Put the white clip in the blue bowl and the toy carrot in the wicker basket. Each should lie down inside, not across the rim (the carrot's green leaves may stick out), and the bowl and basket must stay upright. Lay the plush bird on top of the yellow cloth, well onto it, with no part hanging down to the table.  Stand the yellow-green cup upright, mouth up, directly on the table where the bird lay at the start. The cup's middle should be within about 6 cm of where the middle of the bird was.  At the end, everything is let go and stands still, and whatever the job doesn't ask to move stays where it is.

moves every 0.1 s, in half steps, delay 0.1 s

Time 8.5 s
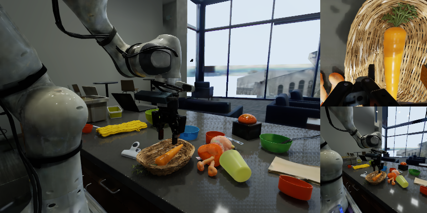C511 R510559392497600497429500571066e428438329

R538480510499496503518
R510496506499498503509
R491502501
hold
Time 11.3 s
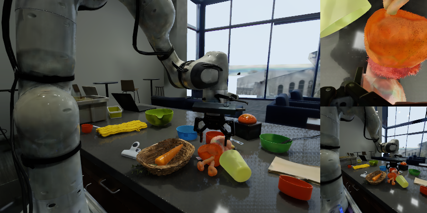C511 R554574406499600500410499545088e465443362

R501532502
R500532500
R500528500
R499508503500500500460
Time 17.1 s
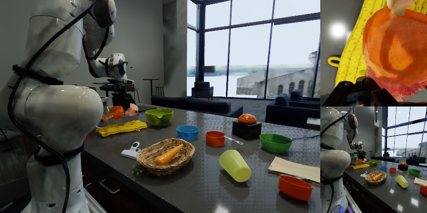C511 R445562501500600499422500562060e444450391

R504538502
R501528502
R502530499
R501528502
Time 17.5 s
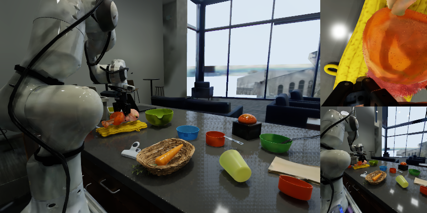C511 R445571501500600499422501563060e444452394

R501508502500500500528
R500502500500500500528
R500502500500500500528
R500502500500500500521
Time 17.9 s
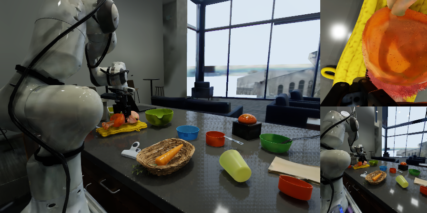C511 R445573501500600499422501563071e444453395

R500500500500500500512
hold
R501486502
R501470502
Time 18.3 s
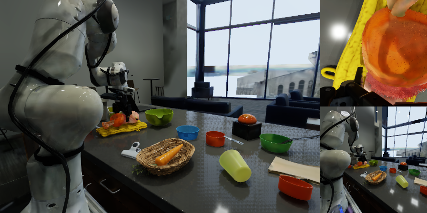C511 R445572501500600499422501563088e444453395

R501442497
R500426496
R502414487501500502492
R504414479501500502492
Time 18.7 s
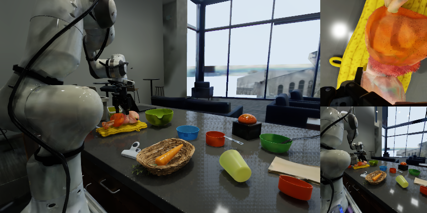C511 R446560501500600499422501563087e443450390

R515428454498500501470
R520442435498500501477
R514474457501500502479
R502494485501500502489
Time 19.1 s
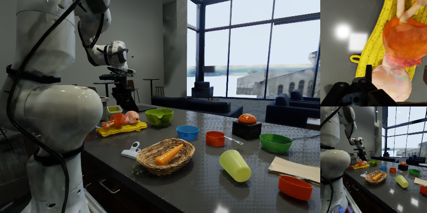C511 R449545493500600499422501563063e442444380

R496508505
R498504504
hold
hold
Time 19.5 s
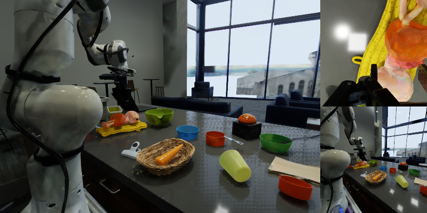C511 R449545492500600499422500563056e442443378

hold
hold
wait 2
R506502494e500498496
R523502477501498497500e500492481
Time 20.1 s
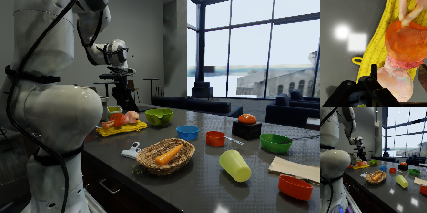C511 R449545492499600499422500563056e442443377

R545504450500496496500e499484459
R564506423500496493500e497478439
R573512403500496496500e493476425
R574518386500494496500e491478415
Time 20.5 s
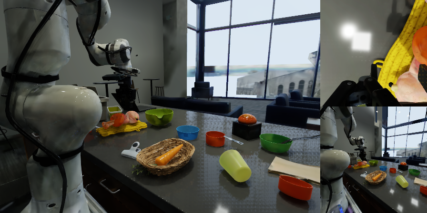C511 R459546480502600498421503561056e442440368

R571524372501494497500e489482407
R557530364502494499500e487486399
R543536361500492500500e484494398
R533540367501492502500e482500404
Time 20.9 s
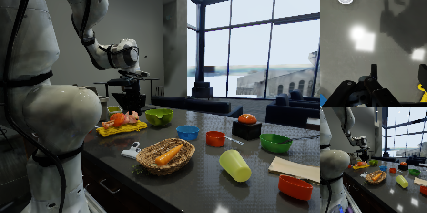C511 R473552452504600498419504558056e439436349

R518542378502492503500e480506412
R504542393503492505500e480510419
R496538414502494503500e485512435
R495530440504496502500e490510452
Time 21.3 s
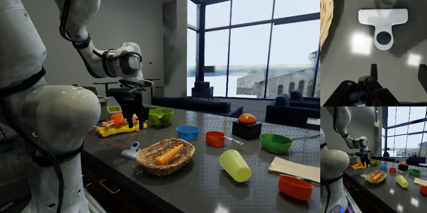C511 R476561427501600498416501554056e435437332

R497518467e493506472
R500504488e497502490
R501498502
R502498503
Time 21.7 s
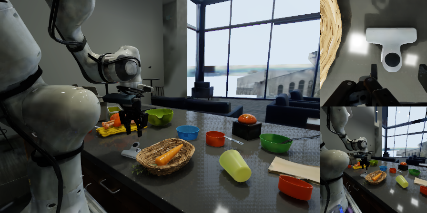C511 R475564420500600500415500553056e434439326

hold
hold
R501528502498498501500
R501556502498496501500
R502572503
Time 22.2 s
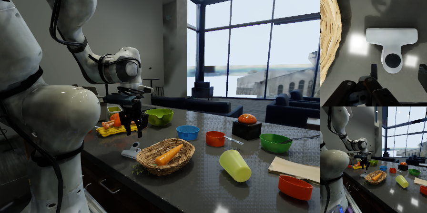C511 R475567420500600499415500552056e435438328

R500564504
R499544503
R499538503
R501526502
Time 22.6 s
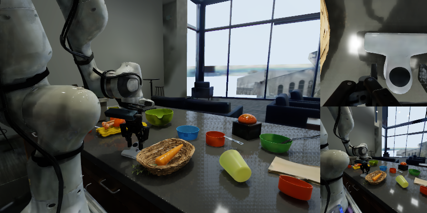C511 R475579421500600499414500552056e439436341

R499518503
R499506503501500502460
R498500501501500502460
R500500500500500500460
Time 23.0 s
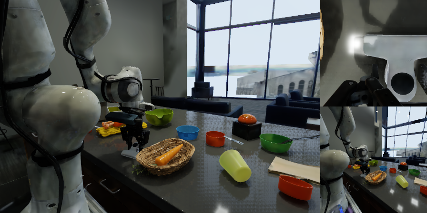C511 R475583421499600499414500552049e441436345

R498498501500500500460
R498498501500500500466
R498498501500500500468
R498480501500500500468
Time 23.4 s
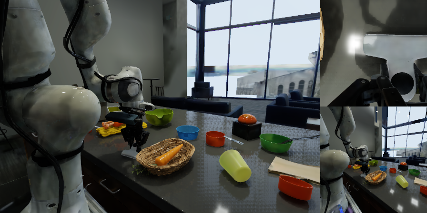C511 R475582421499600499414500552032e441436344

R500462500500500500468
R508432505500498500490
R514416508499494498490
R538412524498490497490
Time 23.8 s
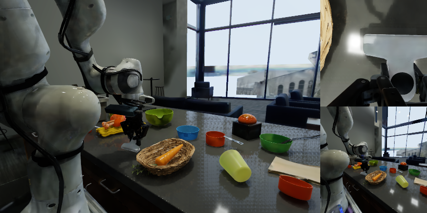C511 R476572422499600500414500551032e438437336

R555420537498488497490
R539462526497494499490
R513494506
R495508496
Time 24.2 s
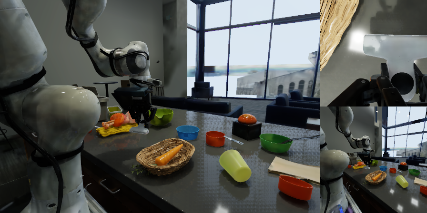C511 R484559427501600498411502546032e437437333

hold
hold
hold
hold
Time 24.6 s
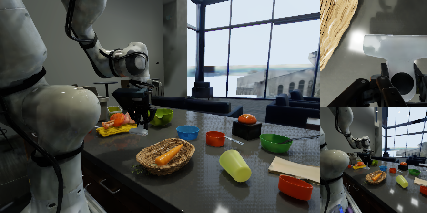C511 R483560427501600499411501546032e437437334

R507498508500498500490e502498508
R529490525500494500490e508496530
R559482549499488498490e516494563
R586478570497482499490e529494592
R599480585497478499490e541500608
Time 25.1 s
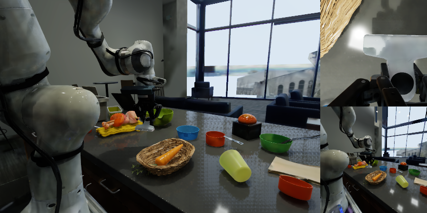C511 R492557434502600499408503540032e440437341

R612486592498476501490e552512616
R618496593498474501490e562522617
R619508592499472503490e571534612
R613518584500472504490e573544601
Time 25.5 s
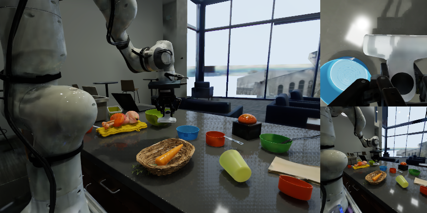C511 R515555453503600499402503521032e451439363

R602522570500476504490e572548583
R586522556500480504490e563546563
R562520542502484503490e547538544
R535514524502490503490e529524525
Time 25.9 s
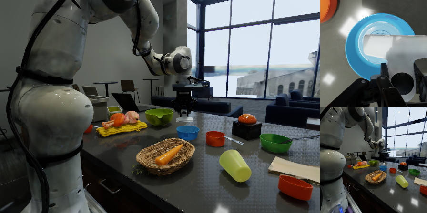C511 R535560466501600499400501504032e464448379

R511504507e511508507
hold
hold
hold
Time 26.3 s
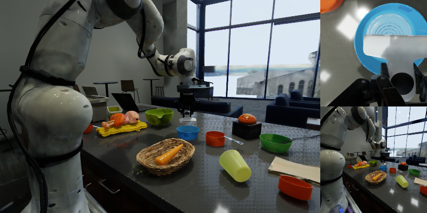C511 R538561468500600500400500501032e467451382

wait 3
R502528499
R503554501499502498490
R504568502
R502558503
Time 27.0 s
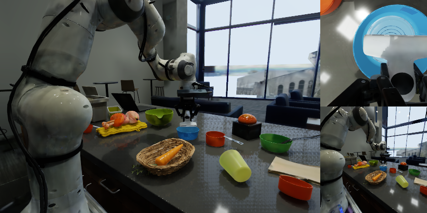C511 R538569468500600499400500502032e469453384

R501540502
R501534502
R501524502
R501514502
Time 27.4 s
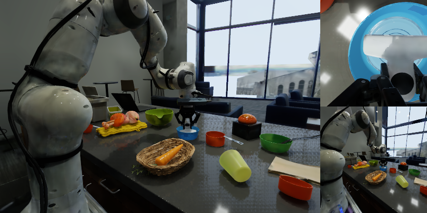C511 R538578468500600499400500502032e471456387

R500504500500502500514
R500500500500502500514
R500500500500500500514
R500498500500500500508
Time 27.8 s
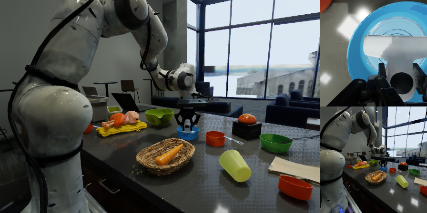C511 R539579468500600499400500503042e471456387

R500486500
R500472500
R500450500
R499438498
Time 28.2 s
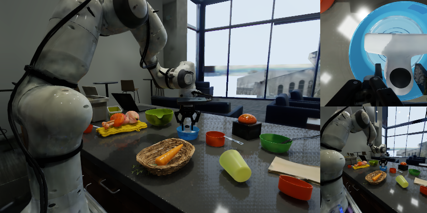C511 R539575468500600500400500503046e470455386

R502426487493500500519
R506422475487498498519
R513434455485498498539
R518450440485498498530
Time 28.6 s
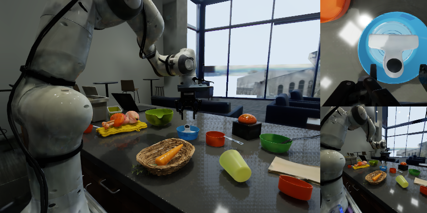C511 R540560465501600494400501502062e467451382

R512480458492498498522
R503494489499500498513
R495506503
R499502503
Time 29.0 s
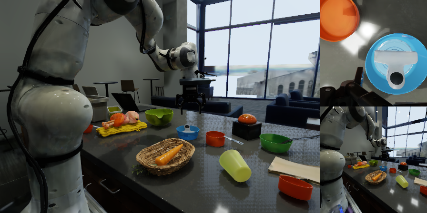C511 R541555458502599489400502501088e465449379

hold
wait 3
R514506469492498498500e503500498
R546518389473494497500e509498488
R576524295451492496500e516496476
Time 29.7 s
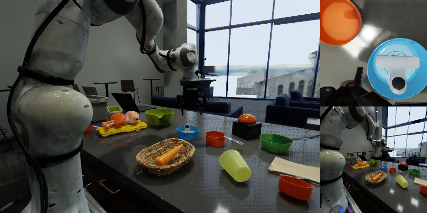C511 R544556453503599483400503500088e466449379

R590514235439492499500e520494467
R572496232437492500500e515492466
R548482274446494504500e509492469
R522482361467494503500e502494480
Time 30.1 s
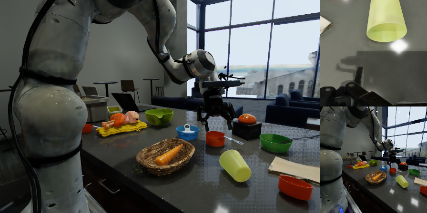C511 R560558399505582443400501493088e470448374

R506490452488498500500e499496491
R496496500
R496498505
hold
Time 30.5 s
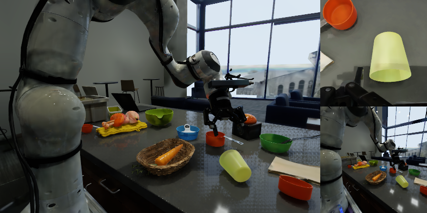C511 R562556387505576436400500492088e471448372

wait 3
R499528494
R497556488499498503500
R502574476
R507566468
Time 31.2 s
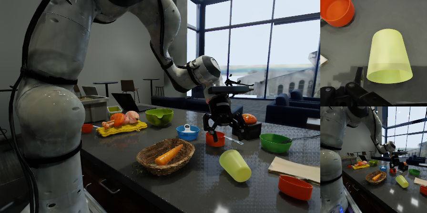C511 R562564385505576435400499491088e472449372

R506534478
R502530480
R502534476
R502542468
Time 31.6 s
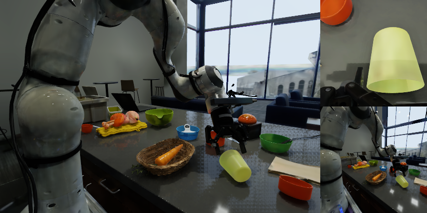C511 R562572380505576435400499491088e475450373

R505534474
R504516486
R502512492
R501508495500500500460
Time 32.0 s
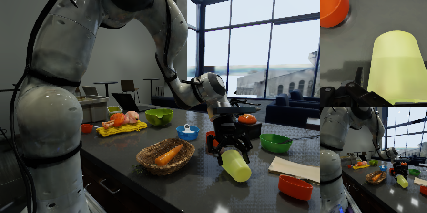C511 R563578375505576435400499491088e477452373

R502504499500500500460
R501500502502500499460
R501500502502500499460
R500500500500500500460
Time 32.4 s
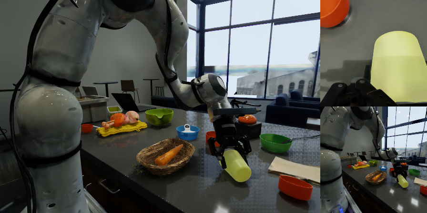C511 R563579375505576436400499491070e477452373

R499500498500500500460
R500482500500500500460
R500466500
R498434501501500502490
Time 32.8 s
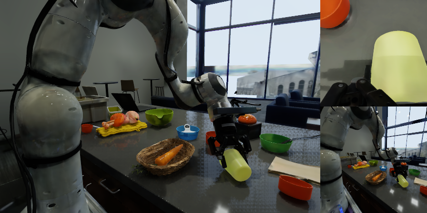C511 R563577375505576436400499491070e476451372

R497418502503500505490
R494402506508502509490
R496398509512502512490
R493400520513502513490
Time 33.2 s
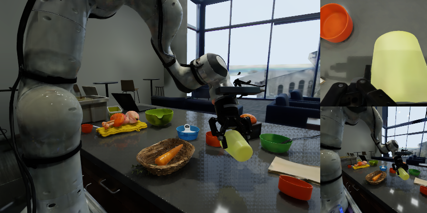C511 R563558376502579439400496491070e470446367

R490404529512502512490
R483410542510500513490
R484410547511500514490
R490448529508502509490
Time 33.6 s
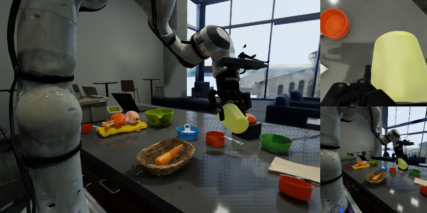C511 R561538382495584446401488491070e465443363

R500486507
R500512496
R502506499
R501496502
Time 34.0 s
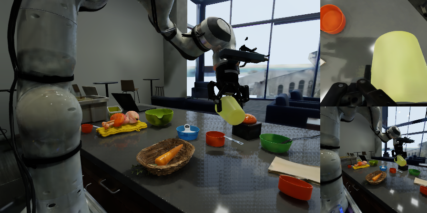C511 R560534384492585448401485491070e465443363

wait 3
R498502501e501500502
R492512502504498507490e503502501
R484528505512496516490e507502500
R479542508519494524490e512504497
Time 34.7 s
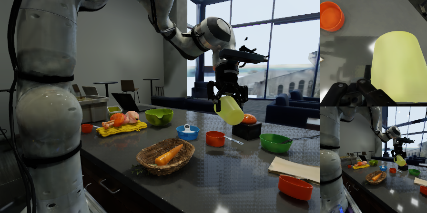C511 R558535385489586450402482490070e465443363

R477550512525494527490e516504495
R471554517531492528490e516506495
R471556522536492530490e518506494
R471554526542492528490e519506493
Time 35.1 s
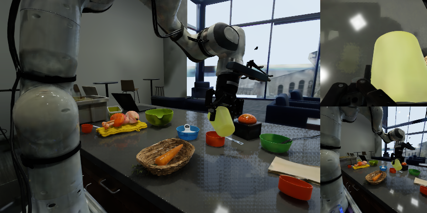C511 R552546388473590466409465479070e468444362

R474552531549492527490e523508491
R476546535551494523490e521506488
R482540536552494518490e522508487
R492536537554496512490e523508488
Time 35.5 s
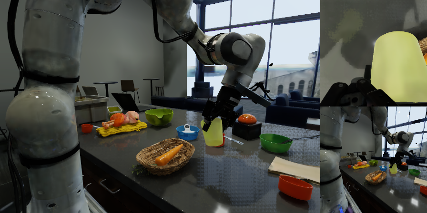C511 R547556394457590496418459459070e472445360

R500530535553498508490e522510487
R508524533551500504490e524510486
R516518530548504499490e523510484
R520512526545506497490e519508484
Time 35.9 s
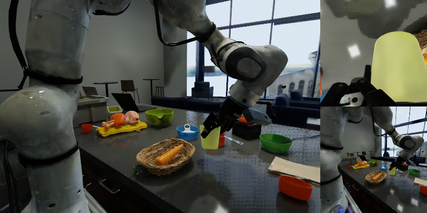C511 R547561401452583530421474445070e477447357

R521508520538506494490e515506486
R523506515533506492490e513506487
R521506511525506492490e510504489
R516504507519504493490e507504491
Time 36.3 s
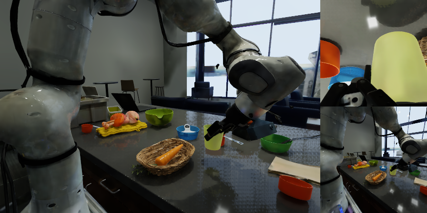C511 R551562405457573552418493443070e480448355

R509504504511502496490e504502495
R504502502e502500499
hold
hold
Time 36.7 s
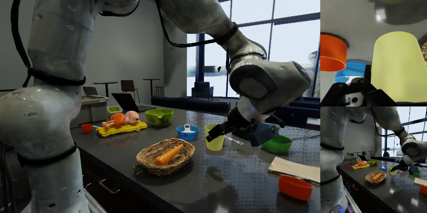C511 R553563405459571558418498443070e481449354

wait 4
R500524500498502501490
R500548500499502503490
R501556502
R503544501
